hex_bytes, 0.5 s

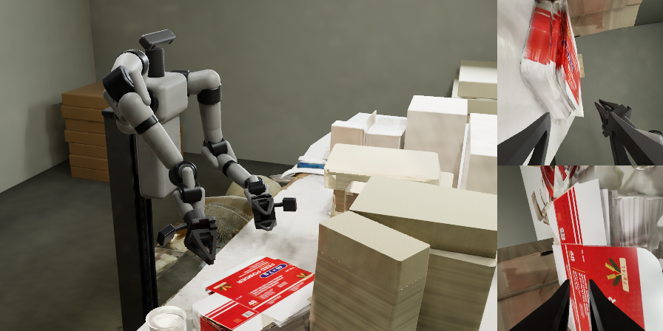R -94 696 1239, 37 49 -79, -26 87 42, 15. L 58 746 1558, 14 -3 -99, -13 -99 1, 49. Camera 841, 0 34 94, 100 0 0

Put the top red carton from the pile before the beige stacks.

83C7DC8428237BB779D107F27E287483979F72C736
